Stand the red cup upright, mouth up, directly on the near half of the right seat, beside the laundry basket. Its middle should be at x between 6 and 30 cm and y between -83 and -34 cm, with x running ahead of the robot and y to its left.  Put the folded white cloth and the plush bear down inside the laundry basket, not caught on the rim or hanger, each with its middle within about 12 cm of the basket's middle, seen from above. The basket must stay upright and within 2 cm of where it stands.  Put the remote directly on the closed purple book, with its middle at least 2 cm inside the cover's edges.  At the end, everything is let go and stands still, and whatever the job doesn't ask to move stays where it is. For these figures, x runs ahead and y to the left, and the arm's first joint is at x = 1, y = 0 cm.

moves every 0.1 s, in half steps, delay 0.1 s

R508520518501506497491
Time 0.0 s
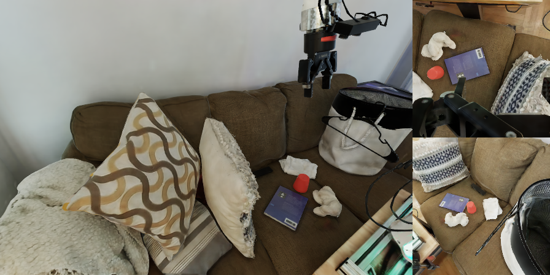C536 R586559387523595479419507442088e660477325

R516540537503512497491
R530576570504524494477
R544602599507534489484
R552626618508538487474
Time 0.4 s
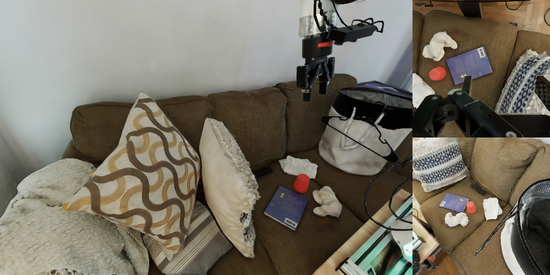C536 R588565392523595478416508446071e658477328

R554640623511540484484
R551648620515538482480
R547650615516534480489
R545652609520530477493
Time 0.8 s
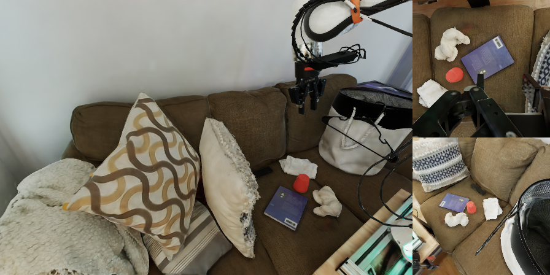C536 R596585409526594479409517463046e653479339

R543654608523528475500
R540656607525524475500
R538656607525524475500
R537656610525522473500
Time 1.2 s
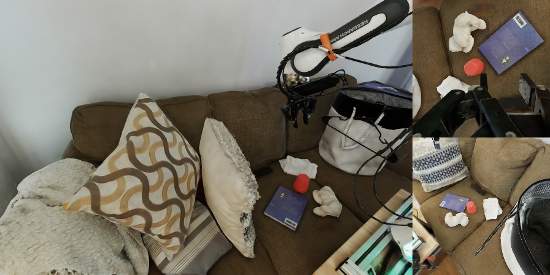C536 R604609424535592485408531478043e646486354

R536658614525522473500
R532662616525520475500
R530664614525518475500
R529668611523512475500
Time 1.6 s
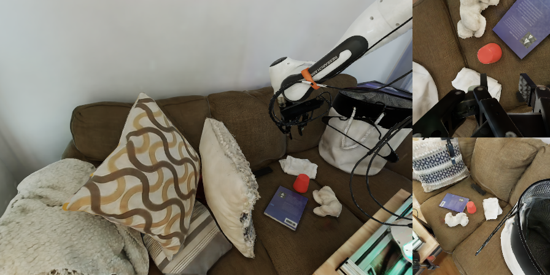C536 R611632438545589491411545491043e637497369

R529670611524508477500
R526672609523504480500
R525674607521502480500
R525676607521498480500
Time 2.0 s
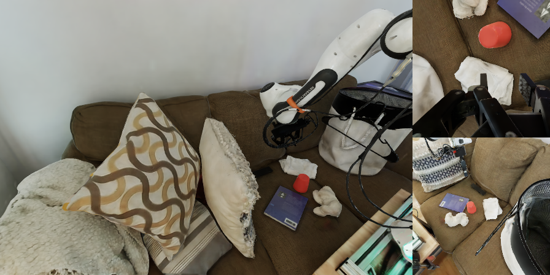C536 R617657450554584497416554499043e628516382

R525678607521496480500
R524668602520496483500
R520656597520496485500
R513622584517496488500
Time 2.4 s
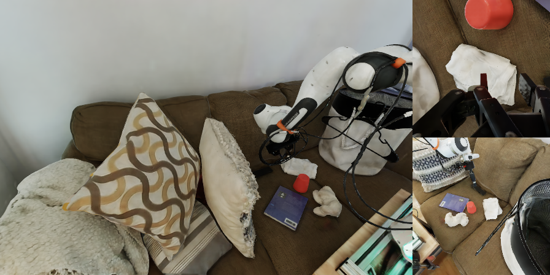C536 R623682461560580502420560502043e623539390

R507592571516496490500
R499552555512496492500
R494524540511498494500
R495506529509498495500
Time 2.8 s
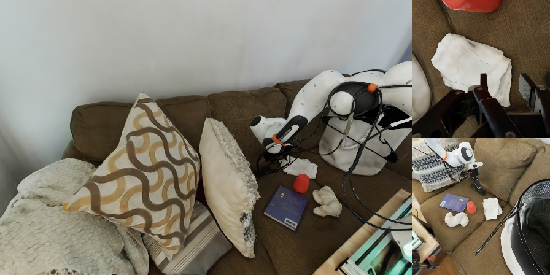C536 R625696468563578507422562503043e622556392

R497496522506498494500
R501494516504500494500
R504494513504500494500
R505498509503500495500
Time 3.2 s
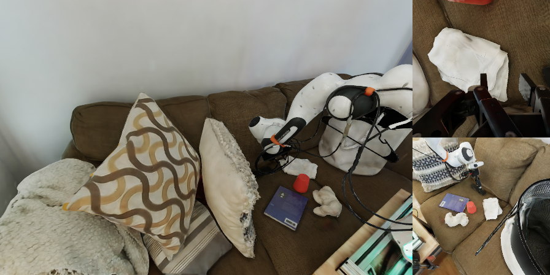C536 R623696471563577508422563504043e621559392

R504500505
hold
hold
hold
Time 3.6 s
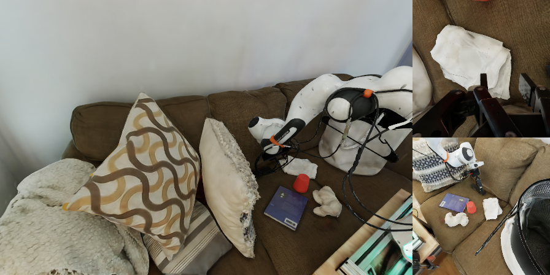C536 R624696472564576509423564504043e621560392

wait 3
R511520501
R522540501500496500500
R534568506
R541590509501492502500
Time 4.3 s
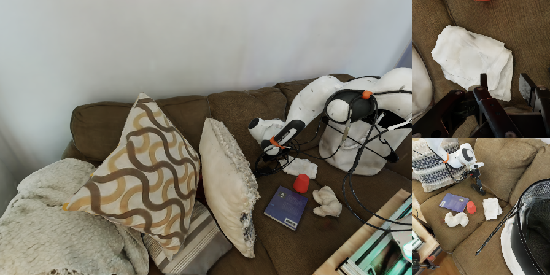C536 R626698471565575509424565504043e621562392

R539592516502492506500
R538584519502494506500
R530564520503496508500
R520548521503498508500
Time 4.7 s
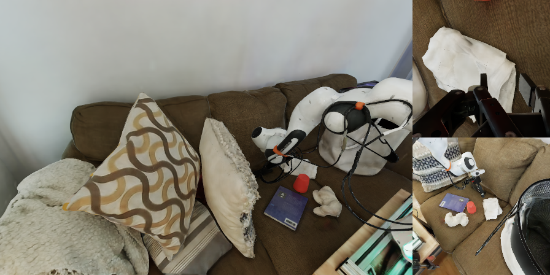C536 R633709471566574511425567502043e623571393

R510536518501498508500
R508530516500498506500
R502522512500498506500
R499518511500496506500
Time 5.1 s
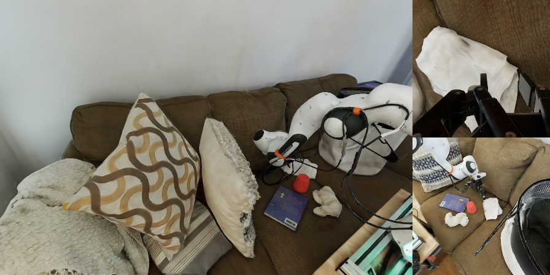C536 R636713473566574511425566503043e625575393

R497514509498496507500
R497510509498498507500
R496510508498498507460
R498510507498498507460
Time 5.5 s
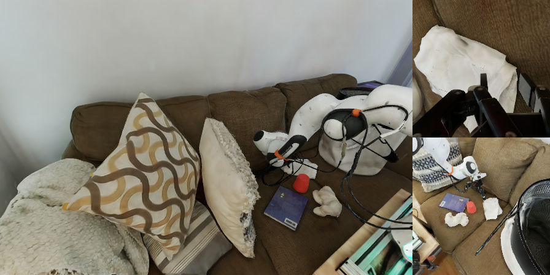C536 R636714473566574512425566503041e626576393

R499510504497498505461
R499508503497498505471
R497506499497498503482
R497504497499498503490
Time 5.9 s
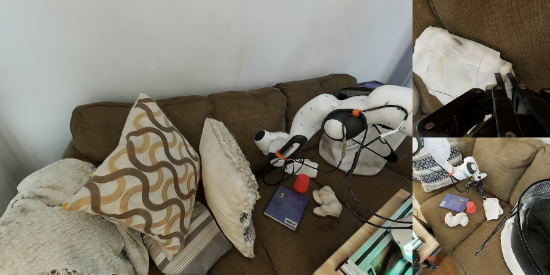C536 R636715474564575512424565503010e627577393

R495502497498500501491
R496502495498500501491
R496502495
R497500497
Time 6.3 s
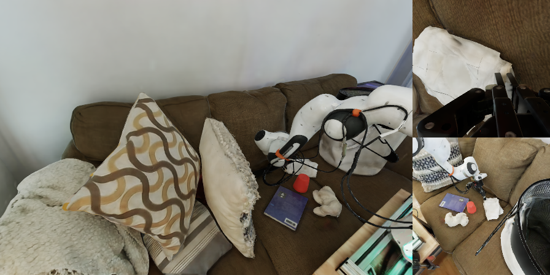C536 R636715474564576512424564502010e627577393

R497500497
hold
R499476498500500506491
R501452497501500515491
R505406496498498526491
R511362490497498535491
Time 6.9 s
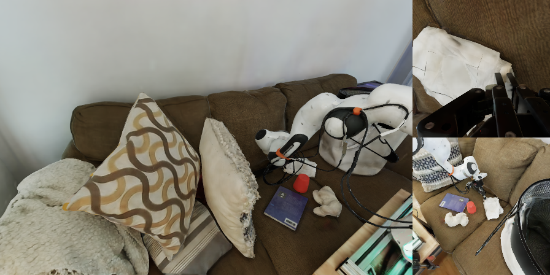C536 R634714475560579514421561501010e628573394

R521322480497496541491
R525298466494496544491
R526288447492496547491
R526288434493496549491
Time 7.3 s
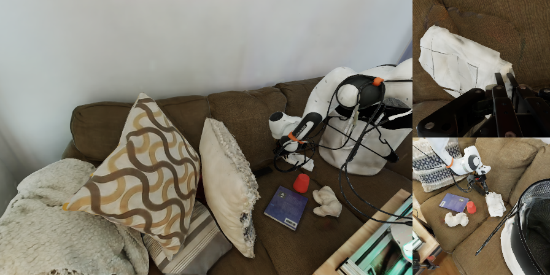C536 R635695481542589516410543500009e634549398

R524290427493494549491
R525296424493494549491
R521316425494496544491
R521336430495496542491
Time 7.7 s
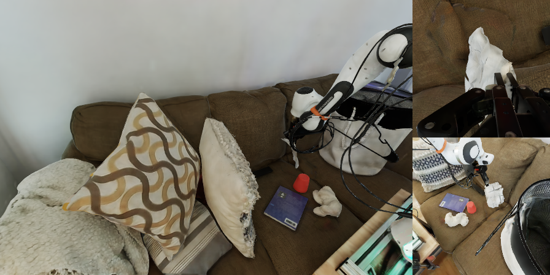C536 R637667480518597516402519496009e651521395

R516374434496496531491
R513408439495498523491
R508448447496500512491
R503476453496500508491
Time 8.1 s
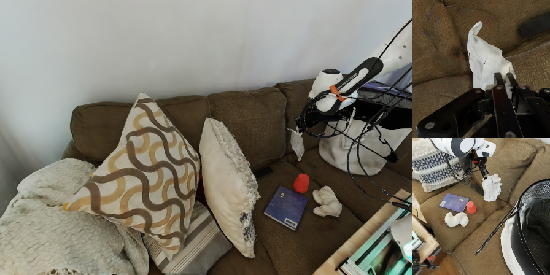C536 R639648477501599516400502493009e665506387

R501492460
R501498464
R504496469
R508496472
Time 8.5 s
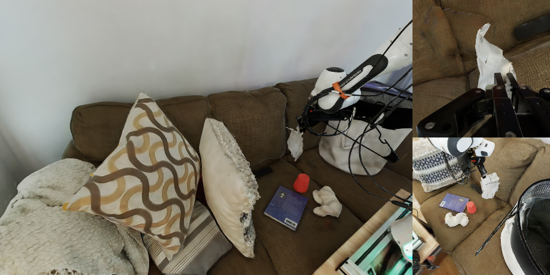C536 R638646474499599515400500492009e666504385

R507494477
R507492483
R506494492
R505496496
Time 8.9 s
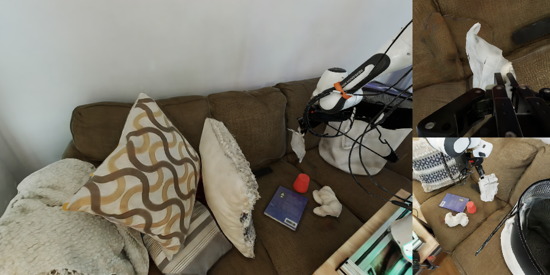C536 R639646471499599514400500493009e666502384

hold
R503502503
R501504504
R499504504
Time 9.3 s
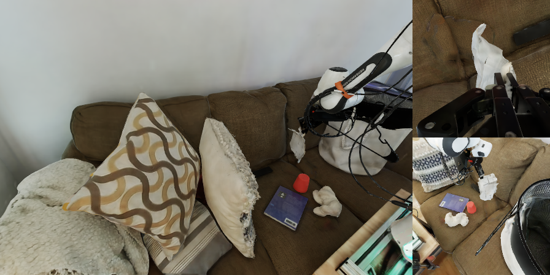C536 R639645471499599514400500494009e666501383

R499504504
R497504505
R497504503
R497504503
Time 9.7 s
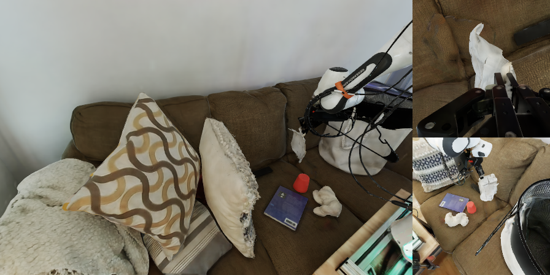C536 R640645471499599514400500494009e666501383

R497504503
R497504503
R497504503
R499504504
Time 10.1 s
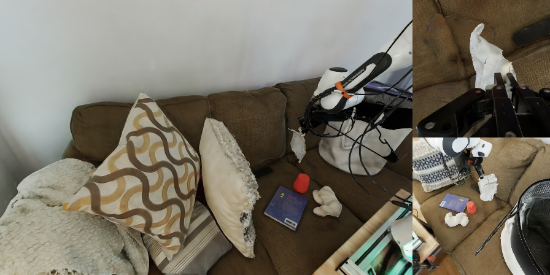C536 R639645471499599514400500493009e666501383

R499502504
R499502504
R499500504
hold
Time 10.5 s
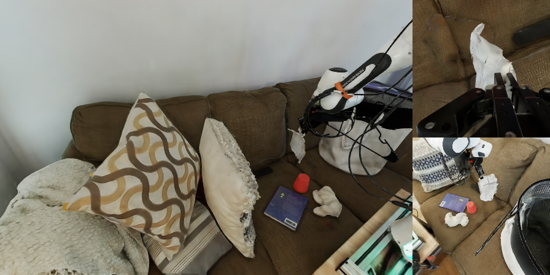C536 R639646471499599514400500493009e666502383

hold
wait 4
R508474499499502498491
R516448499499504498491
R530400496499506496491
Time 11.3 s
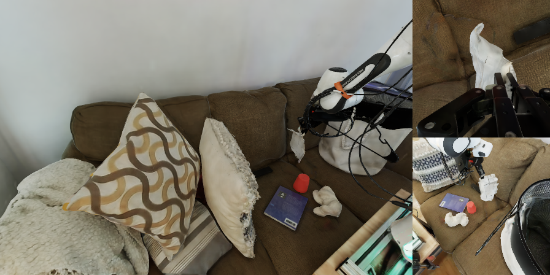C536 R639645472499599515400500494009e666501382

R543358490496508495491
R553322482496508493491
R559304474496508493491
R561302467496508493491
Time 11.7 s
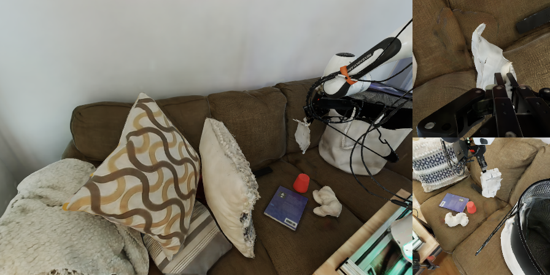C536 R644628475500599515400501499009e667494374

R561306461496508493491
R562312458496510493491
R561314461496510493491
R561316467496510493491
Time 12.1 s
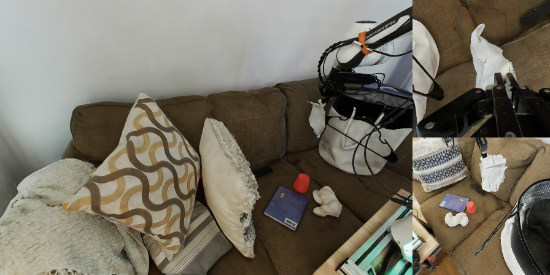C536 R652599474504599515400503504009e666484358

R560316471496510493491
R569320479496510495491
R577326485496510495491
R599338494497508497491
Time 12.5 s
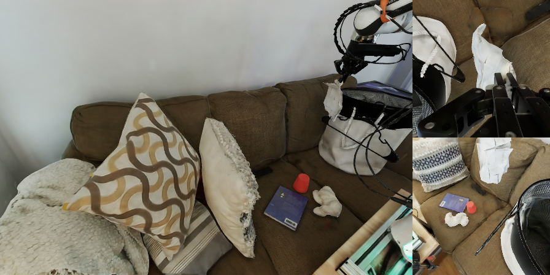C536 R660571472507599515401506509009e665480346

R615352504495508497491
R638378515496508499491
R652400527496508499491
R665432540494506502491
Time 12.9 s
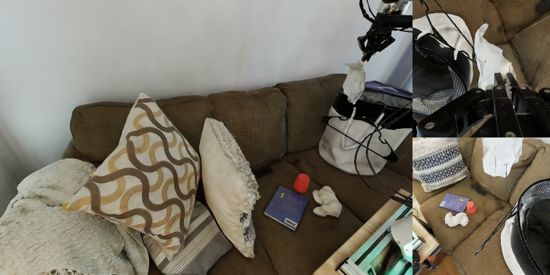C536 R677548473510598515401508513009e666479343

R671458552495504504491
R677486561495502504491
R678502567496500506491
R679512569496500506491
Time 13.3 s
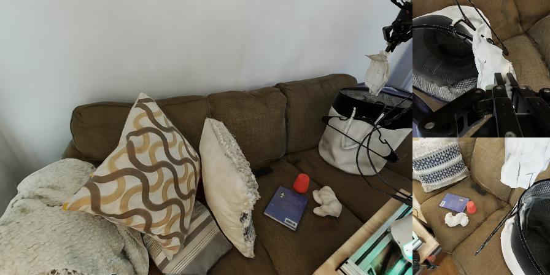C536 R702541480510598516401507515009e672482351

R679514569496500506491
R671534569494500506491
R663554572494500506491
R632598567490502508491
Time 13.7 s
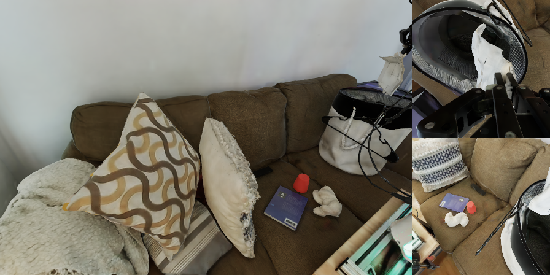C536 R728544488508599515401506515009e682490366

R606632564488502508491
R575660555486502509491
R556670549486502509491
R547672539488504508491
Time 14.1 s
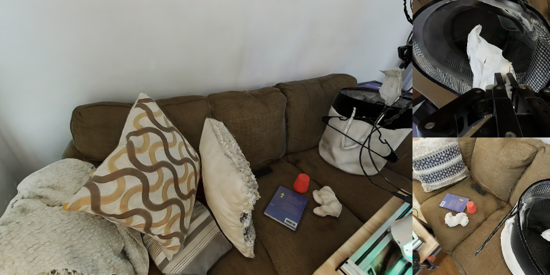C536 R742565497504599509401503515009e691505380

R547670535489504506491
R549670532495504504491
R551672532
R549674528
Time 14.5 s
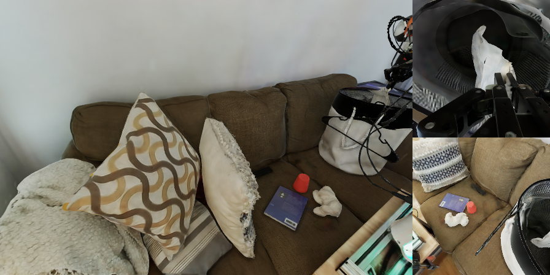C536 R746592501501600502401501516009e696520390

R549674526504504499491
R547670522504506499491
R545666521504506499491
R545652514504506499491
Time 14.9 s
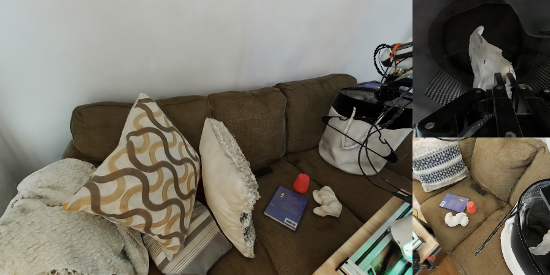C536 R750620504501600502401501516009e699534395

R544640511506506498491
R544626506508506499491
R543616502508506499491
R538592500508506499491
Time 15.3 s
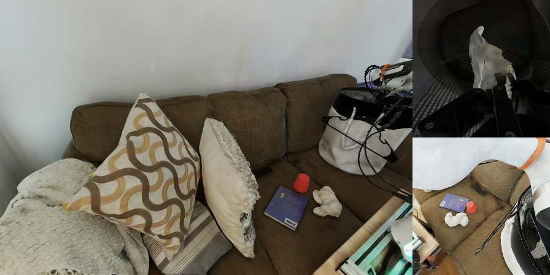C536 R753642505502600503402501518009e701548397

R536574501506506498491
R530542501504504499491
R524518502
R522502503504504499526
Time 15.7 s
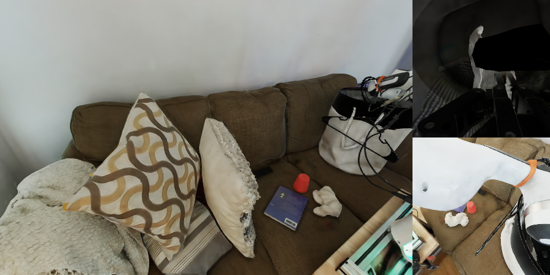C536 R755654505502600505402501519009e702556398

R522496501504504499526
R521496499502504499525
R520500496502504499515
R517502494501504502505
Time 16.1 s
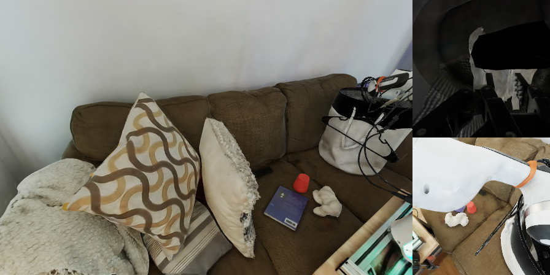C536 R756653506503600506402502519033e702557398

R511504494
R505504496
hold
R496500499
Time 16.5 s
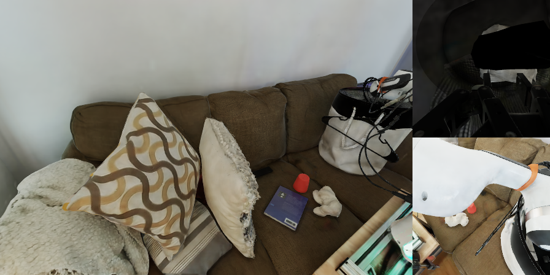C536 R758654505503600507402502520035e703558397

R494498500
R494498500
R494498500
R496500499
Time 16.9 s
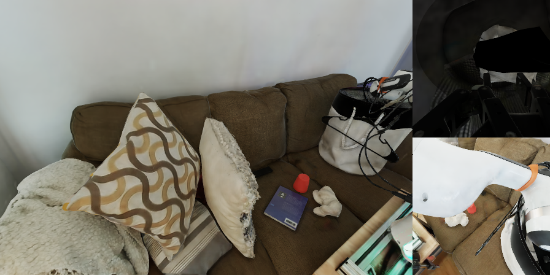C536 R758654505503600506402501520035e703559397

R496500499
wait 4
R495474497
R489448497498498501500
R477398495494496502500
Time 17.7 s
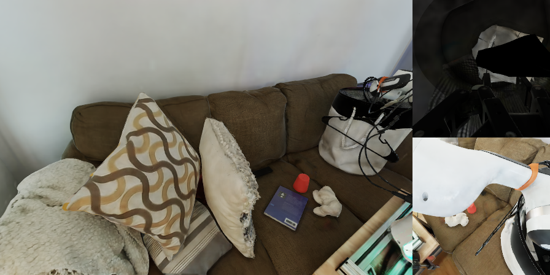C536 R758653506502600506402501520035e703558397

R466358488491496503500
R459324480489494504500
R455310473489494504500
R456308464491496503500
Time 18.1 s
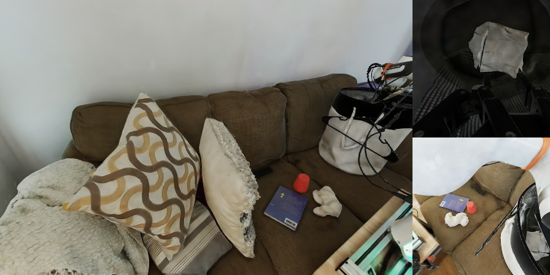C536 R754634508501600505402500518035e702548397

R458312457494496502500
R459318453
R459320446497496499500
R440332436499500498500
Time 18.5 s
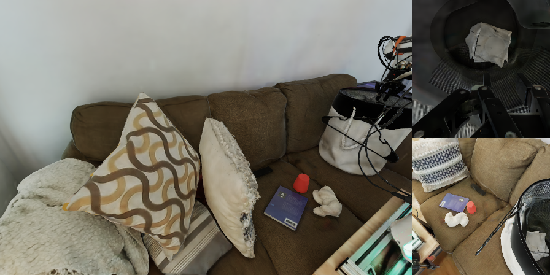C536 R749605506501600504401500516035e698530394

R422342425499504498500
R385388403498514501500
R356430386496524501500
R335478374496532501500
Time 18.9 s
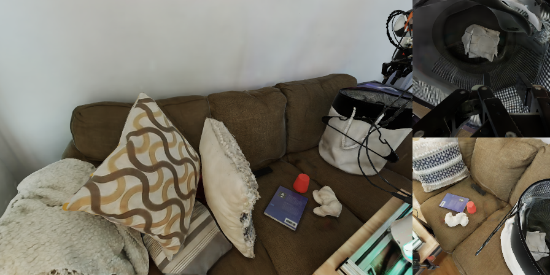C536 R739582501501600505402500518035e692511386

R330510369496536501500
R333538360496538501500
R342552357494538502500
R360570353493538504507
